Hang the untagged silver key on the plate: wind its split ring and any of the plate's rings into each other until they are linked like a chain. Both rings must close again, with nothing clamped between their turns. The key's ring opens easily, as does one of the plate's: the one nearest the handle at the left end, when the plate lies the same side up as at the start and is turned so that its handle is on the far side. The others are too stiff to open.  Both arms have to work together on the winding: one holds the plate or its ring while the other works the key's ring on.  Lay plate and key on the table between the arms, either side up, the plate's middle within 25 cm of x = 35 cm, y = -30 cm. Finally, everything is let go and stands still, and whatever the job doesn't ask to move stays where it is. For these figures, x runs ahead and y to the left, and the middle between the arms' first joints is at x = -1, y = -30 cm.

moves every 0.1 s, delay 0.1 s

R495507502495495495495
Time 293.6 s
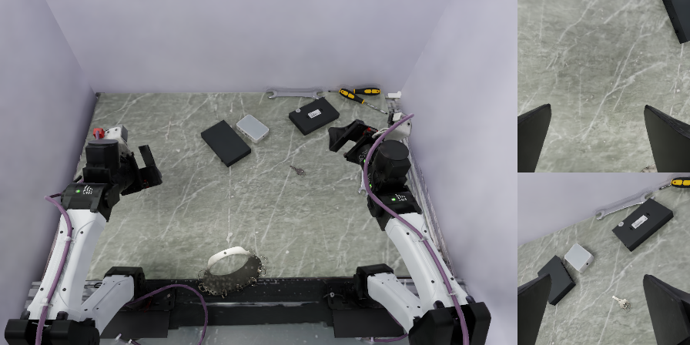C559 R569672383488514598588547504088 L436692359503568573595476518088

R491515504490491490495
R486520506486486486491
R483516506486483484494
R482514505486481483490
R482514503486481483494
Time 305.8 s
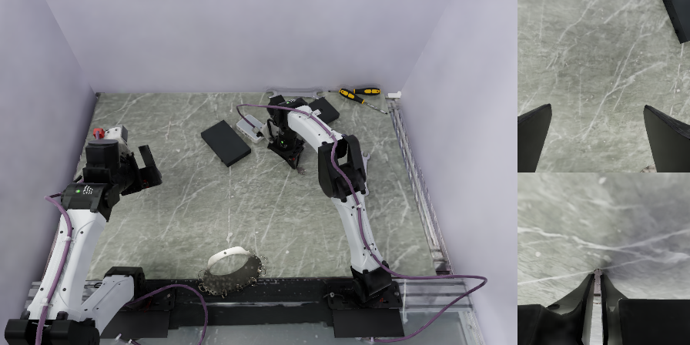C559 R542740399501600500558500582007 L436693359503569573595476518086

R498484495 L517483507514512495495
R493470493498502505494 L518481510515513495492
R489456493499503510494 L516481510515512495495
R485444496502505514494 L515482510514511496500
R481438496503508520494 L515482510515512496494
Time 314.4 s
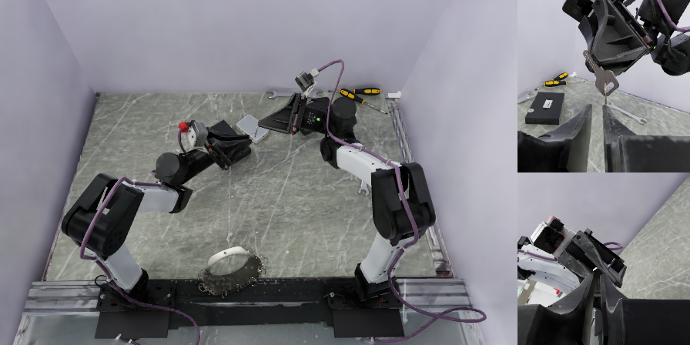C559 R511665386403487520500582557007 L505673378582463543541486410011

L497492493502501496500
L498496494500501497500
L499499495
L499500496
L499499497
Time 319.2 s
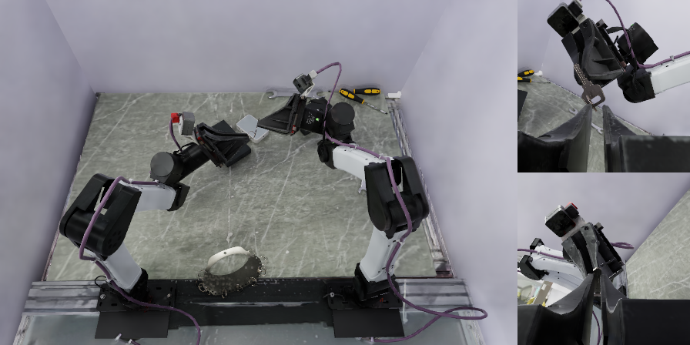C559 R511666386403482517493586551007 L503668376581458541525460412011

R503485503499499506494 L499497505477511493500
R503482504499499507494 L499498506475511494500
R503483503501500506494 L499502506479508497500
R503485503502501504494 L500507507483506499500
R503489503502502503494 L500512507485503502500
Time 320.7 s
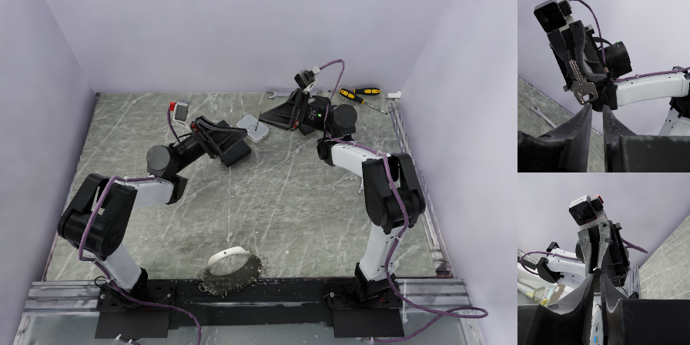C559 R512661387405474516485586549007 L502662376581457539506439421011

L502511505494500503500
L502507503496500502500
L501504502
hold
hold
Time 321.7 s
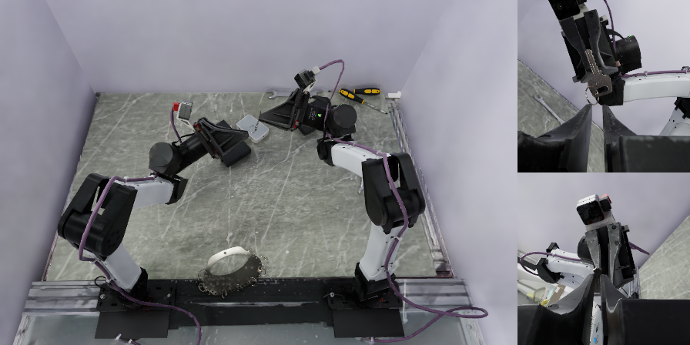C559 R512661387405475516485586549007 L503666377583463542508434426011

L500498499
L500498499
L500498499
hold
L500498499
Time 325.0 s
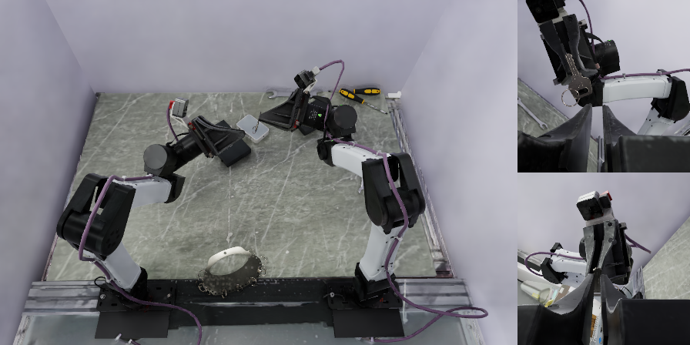C559 R512660386405474516484588546007 L501661374583457536495431428011

R506461469501499510494 L498488477484513491500
R506458467501499511494 L499483473485513490500
R507458466500499511494 L500483472484513491500
R506460466499498511494 L503484473483513491500
R505461465499498512494 L506485473482514492500
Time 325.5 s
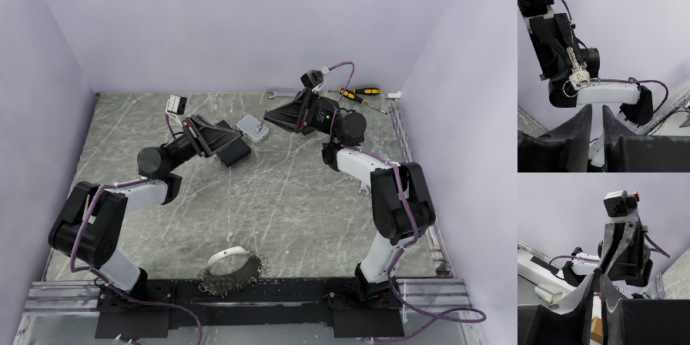C559 R515649379408466516476586544007 L499652366582452531479425438011

R504462466499497512494 L508487476481513492500
R504464467498497511494 L509489482479513493500
R504466469498498511494 L509492487477512493500
R504468470498498510494 L510493491476511493500
R504472473498498509494 L511494496477511493500
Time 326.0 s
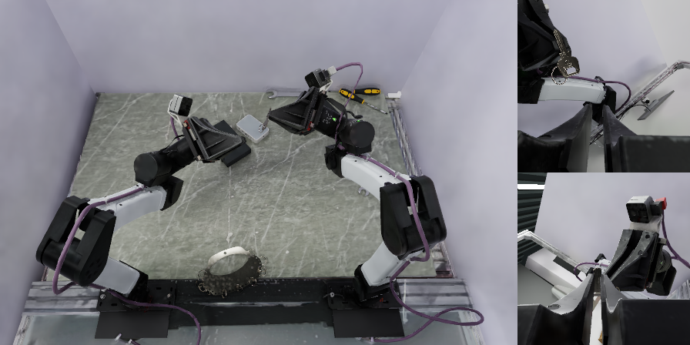C559 R516639371411457515466584542007 L501642355581446522463423448011

R503476477498498508494 L511494498477511492500
R502483482498499507494 L511497504479510493500
R501489486498499505494 L511497508481508493500
R501492488498499504494 L511498510483507494500
R501493490499500503494 L510502512485505496500
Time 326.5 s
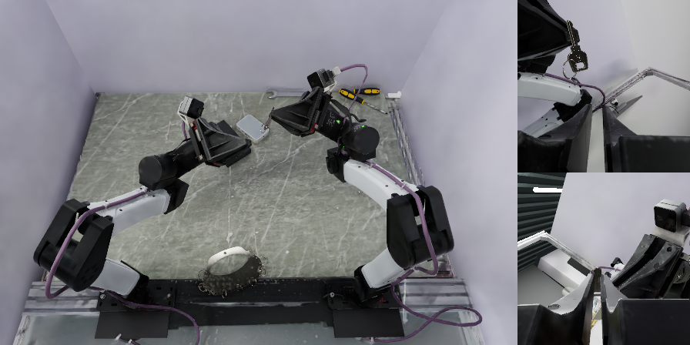C559 R517631365414451514460582541007 L504636350579442519450420468011

R500494490 L508507513488503498500
R500495490 L506508513490501499500
R500496491 L506508512491501499500
R499497492 L506508512492500499500
R499497492 L506509512492500500500
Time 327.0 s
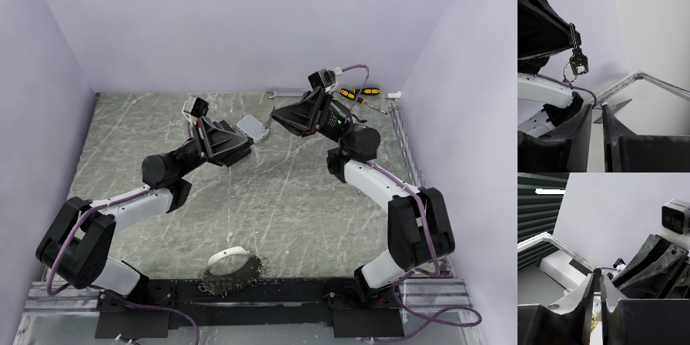C559 R517630364415450515459582541007 L505635350579441520447420474011

R499497493 L505508510494500500500
R500498496 L503505506496500500500
L501502503
R500502502
R499502502
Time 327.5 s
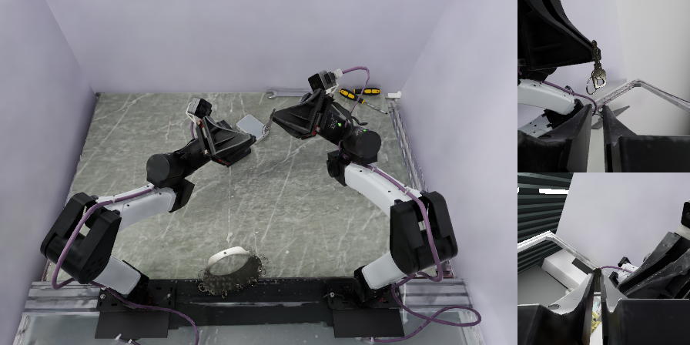C559 R517629362416448514457581541007 L506637353578442523446419479011

R499502502
R499501501
R499501501
hold
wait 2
L502500501500500500514
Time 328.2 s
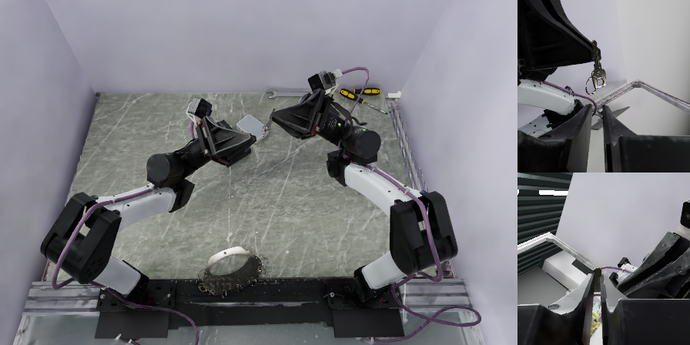C559 R517629362416449515458581540007 L506637353578442524446418479011

L504499502500500500514
L506497504500500500511
L508496505
L508497506
L508497506
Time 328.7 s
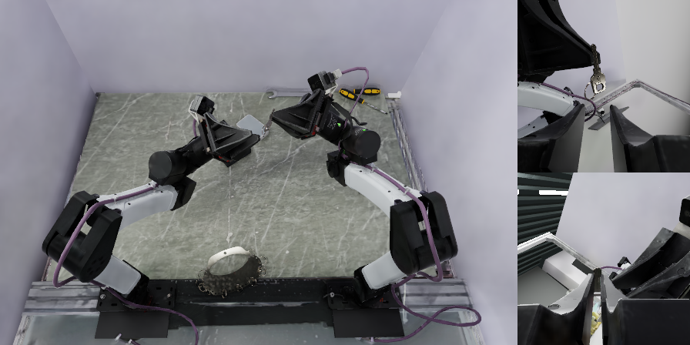C559 R517629362416449515458581540007 L507636354578442523446418479025

L507498505
L506498504
L504499503
L503501503
L502501503
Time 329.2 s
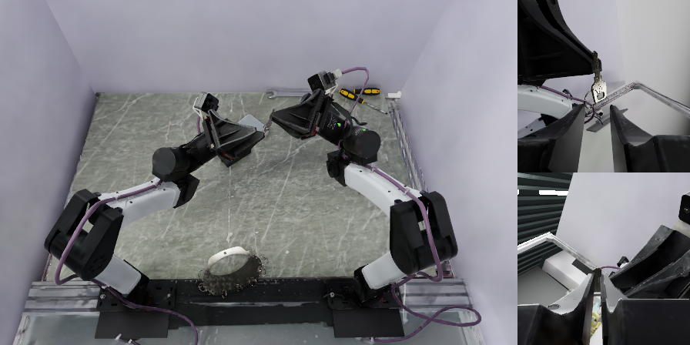C559 R517629362416449515458581540007 L510635355579443523446418481025

L501501502
hold
hold
hold
hold
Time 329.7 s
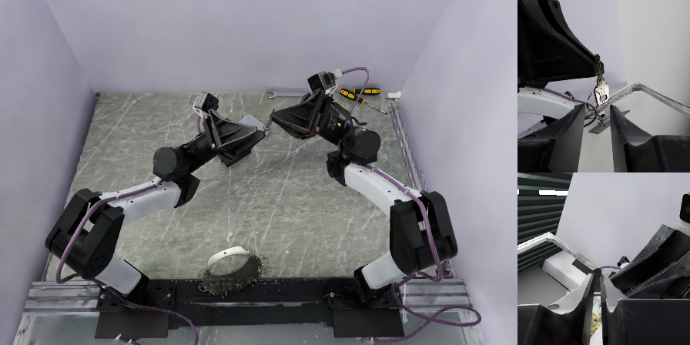C559 R517629362416449515458581540007 L510635355578443524446418480025

hold
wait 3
L500498500
L501497501
L501497500500501500495
L501499500500501500495
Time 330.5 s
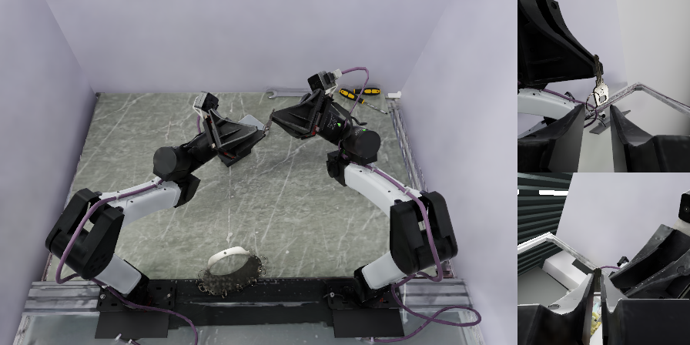C559 R517629362416449515457581540007 L510635355578443524446418479025

L501500500500500500495
hold
hold
hold
L500501501500500500495
L500501501500500500495
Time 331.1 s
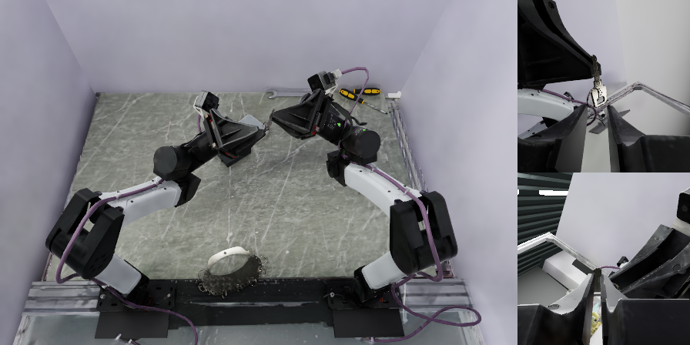C559 R517629362416449515458581540007 L510634355578442523446418479019

L500501501500500500494
hold
hold
hold
hold
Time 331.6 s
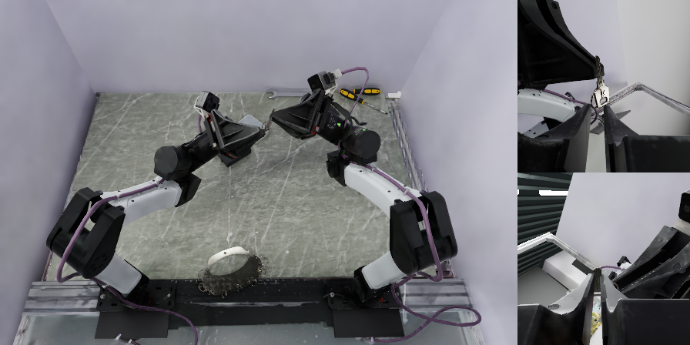C559 R517629362416449515458581540007 L511635355578442524446418479013

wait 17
L500500501
L499500502
L499500502
L499501503
L500501503
L499500504
L499500503
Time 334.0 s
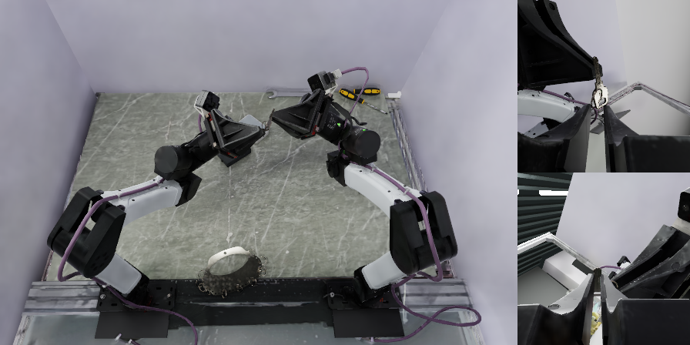C559 R517629362416449515458581540007 L511635356578442523446419479013

L498500502
hold
hold
hold
hold
hold
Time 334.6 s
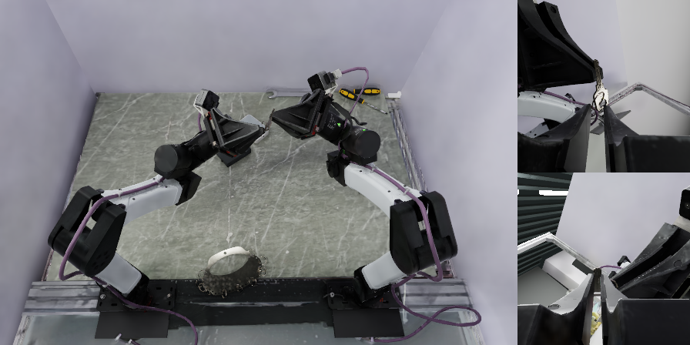C559 R517629362416449515458581540007 L510635356578442523446419478013

hold
hold
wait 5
L500501497
L500502495
L499503494500500501511
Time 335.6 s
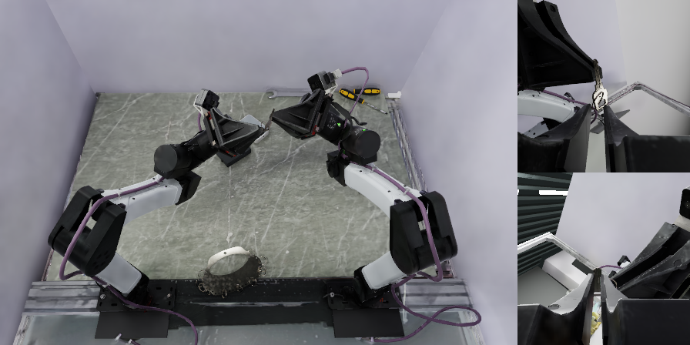C559 R517629362415449515458581540007 L510635356578442523446419479013

L498504494499500501511
L495506494499500501508
L494508492
L492510491
L493508492
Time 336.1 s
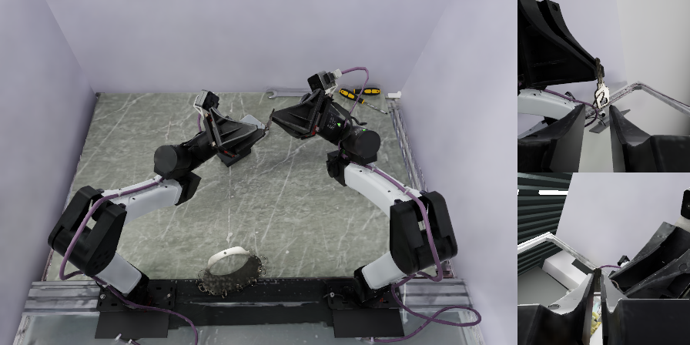C559 R517629362415449515458581540007 L510636356579443523446418479024

L492506491
L491505490
L492505491
L493503492
L495501492
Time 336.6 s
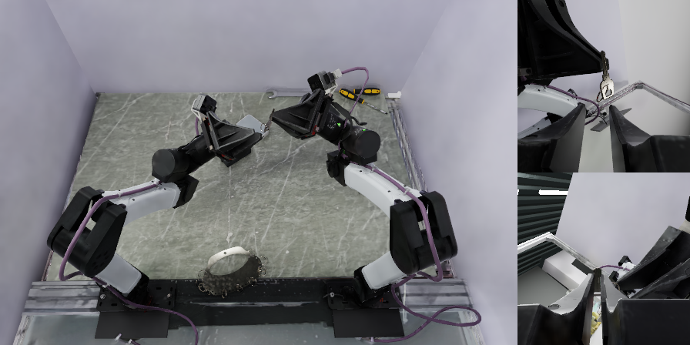C559 R517629362415449515458581540007 L509638356579443523447418480024

L496501492
L496502493
L496502493
L496501494
L498501496
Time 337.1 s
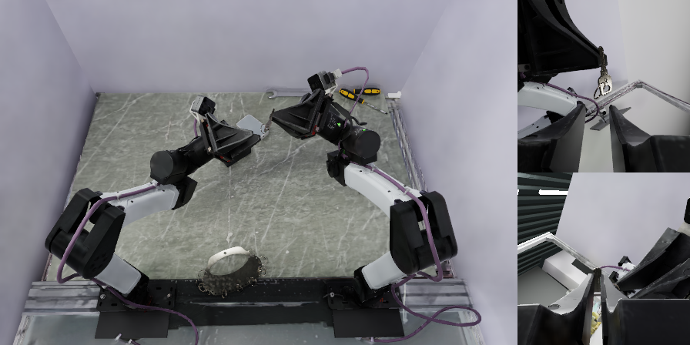C559 R517629362415449515458581540007 L508638354579443523447418479024

hold
L500502501
L501502501
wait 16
L498500500506496501500
R500499500 L497500500512492502500
R499497500499499501494 L495498498520487504500
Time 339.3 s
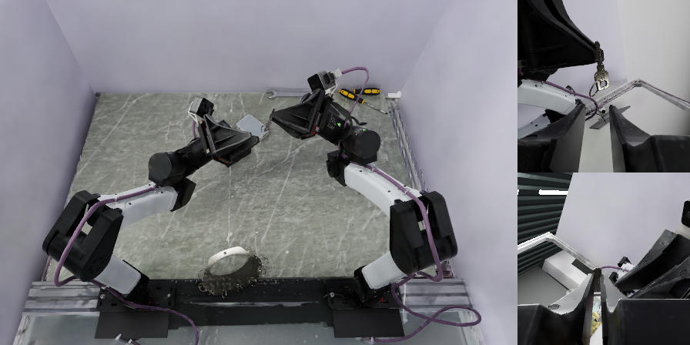C559 R517629362415449515458581540007 L507638353579443523447418478024

R498495499 L492495497526484504500
R497492499497499502494 L490490494532480505500
R496490498496499502494 L488485491536478505500
R496487499494500503494 L488480488540476505500
R497483499494501503494 L488480488541474506500
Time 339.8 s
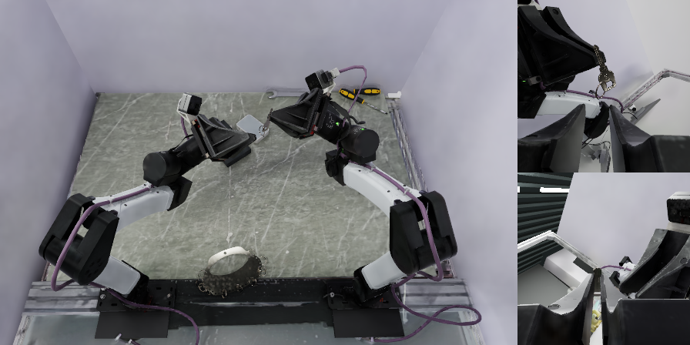C559 R516628361415448513457581540007 L506638354578442522456423454024

R497479498494501504494 L489480490542472506500
R498475496494501505494 L489481492543470506500
R498473495494501505494 L490481494543468507500
R498474496493501505494 L491482496544467507500
R497474497493502505494 L492481496544465506495
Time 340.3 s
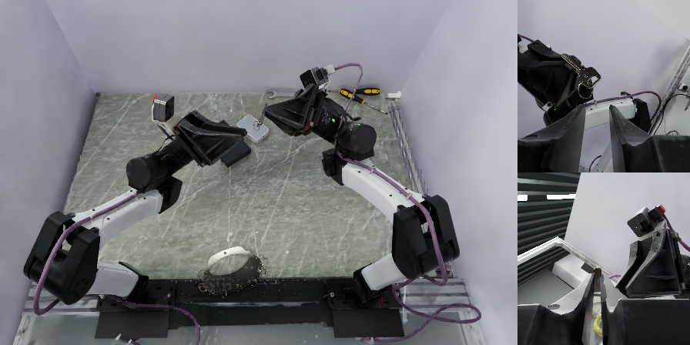C559 R513624361416447515455582535007 L501630349575436516479454414024

R497474497492502505494 L492480496545464506495
R497474497492502505494 L493479497544463505500
R497474497492502505494 L493478497544462504500
R498473497492502505494 L495478497544462504500
R497474497492501505494 L496478497543462503500
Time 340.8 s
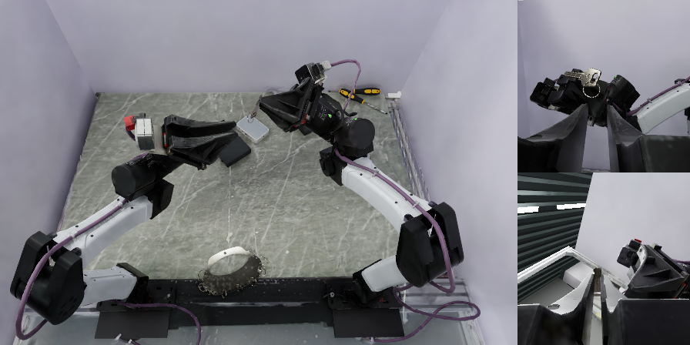C559 R510616359419445519451582528007 L497622346573433510521509403019

R497475497492501505494 L497478499542462502500
R498475497493501505494 L496476499542461500500
R498476496493501505494 L496476500540461499500
R499476496493501505494 L495474501539462498500
R500477495493501505494 L494473501538462497500
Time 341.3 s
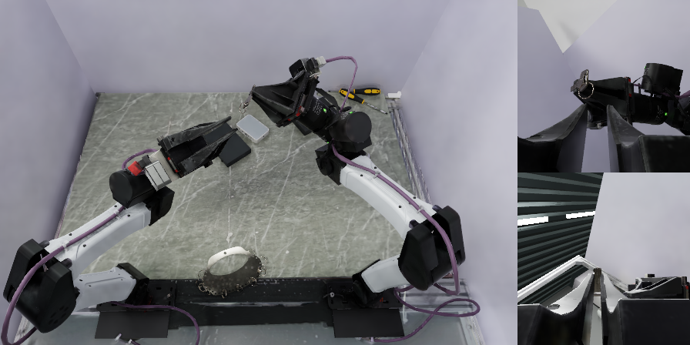C559 R507609358421443522448582523007 L497617343573431504553553434019

R501478495493501505494 L494472501537463496500
R502479495494501504494 L495473501535465495500
R502480495494501504494 L496474502533466495500
R502482495495501504494 L497477504530468494495
R503484495496500504494 L497478503528470494495
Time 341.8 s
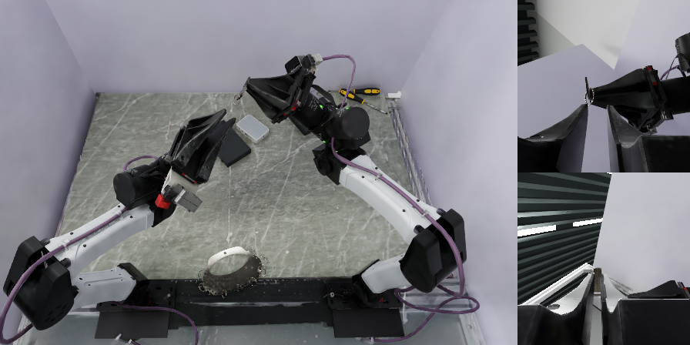C559 R505604357423442526446582519007 L497612342571430501569570484019

R504486495497500503494 L497479502526473493500
R505488496497500503494 L496480501524475493500
R505490496498500502494 L496482500518481494500
R505491495 L495484500511487494500
R505491495 L495485499507492495500
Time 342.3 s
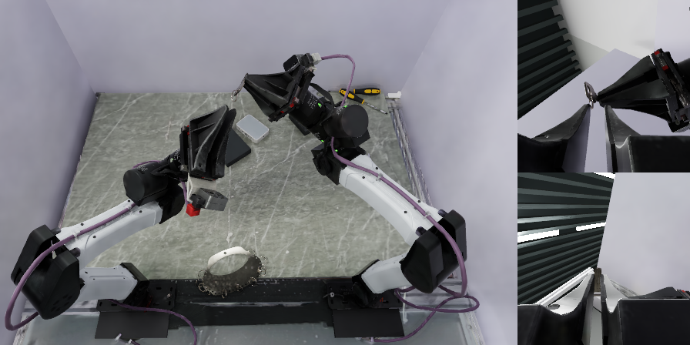C559 R504602357423442528445582517007 L498610342570429499570568520015

R506491494 L495485500504495495500
R506491494 L496486500503496495500
R506492494 L496487501502497495500
R504493495 L497490501501498496500
R502496497 L498495502
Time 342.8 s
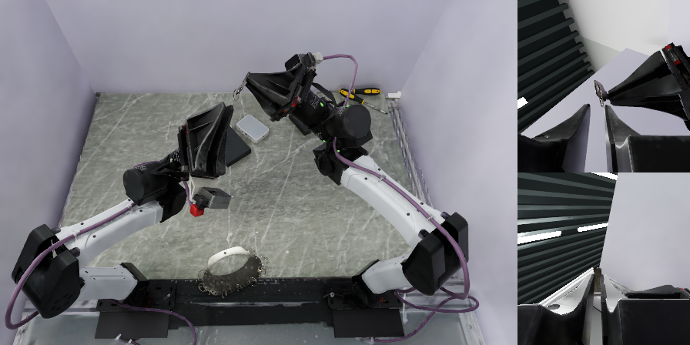C559 R505600356424441528444581517007 L497607342568426499571565527015

L500499502
R499502502
R499503502
R499503502
R499503502
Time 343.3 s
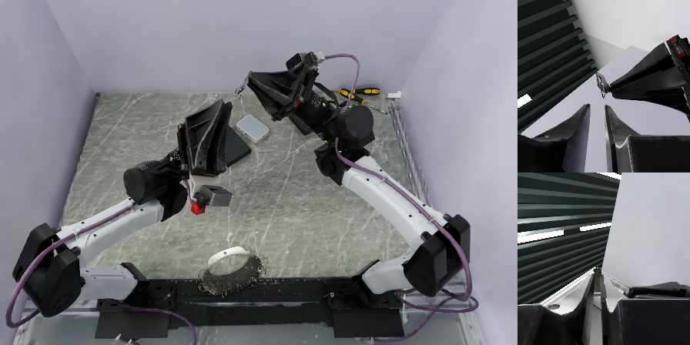C559 R505599356424441528443580517007 L496606342566425500572564528015

R499503502
R499503502
R499503502
R499502502
R499502502
R499499500 L502496499500501499500
R500495499 L504492498501501497500
R501491499 L505488498501501496500
R502487497 L505487499501501495500
R503484495 L503486500501500494500
R503484495 L502485500501500493500
R503484495 L502486499501500493500
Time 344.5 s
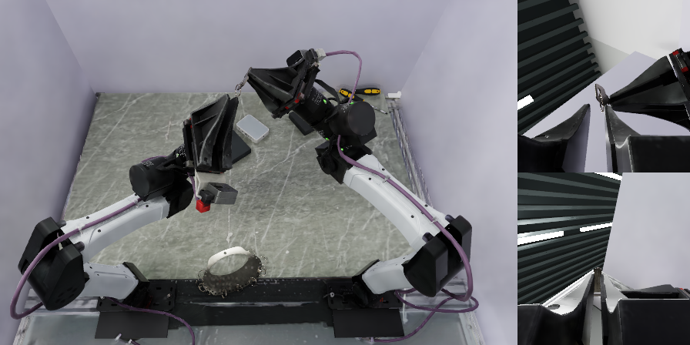C559 R505597356424441528443581516007 L499602341563422496576560526015

R503483494 L502486499501500493500
R503487495 L499490500501499495500
R502491495 L498494501500498496500
R502494496 L496498501500498498500
R502495496 L497499501
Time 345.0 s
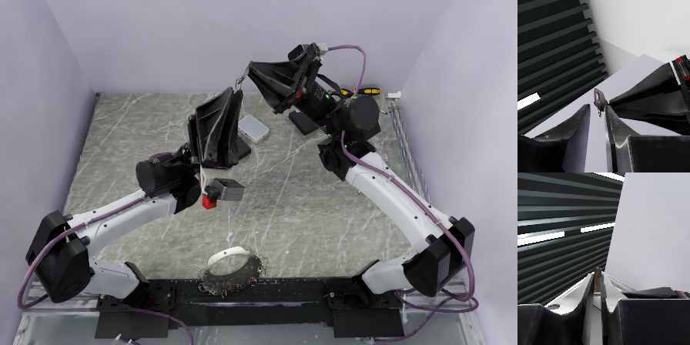C559 R506593355424441528444581516007 L501598341559419495579556526015

R503494495 L497499500
R503493495 L497499500
R503493495 L498499500
R503493495 L498499500
R502495496
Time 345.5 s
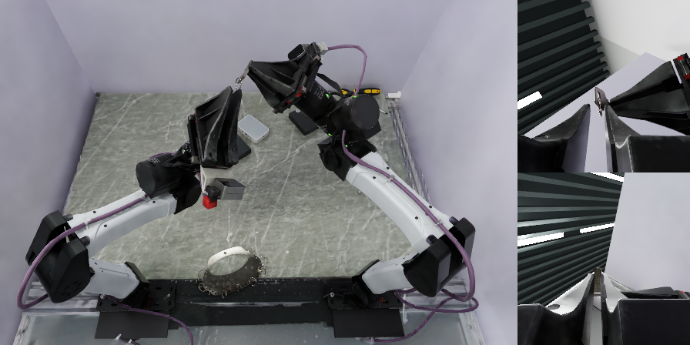C559 R506593355424442529444581516007 L500598341558419496579555527015

R501498497
hold
R499502501
R499502502
R499502502
R499502502
R499502502
R499502502
R499502502
R499502502
R499502502 L500499500
R499502502 L500498500
R499502502 L501497500
R499502502 L502496500
R499502502 L502495500
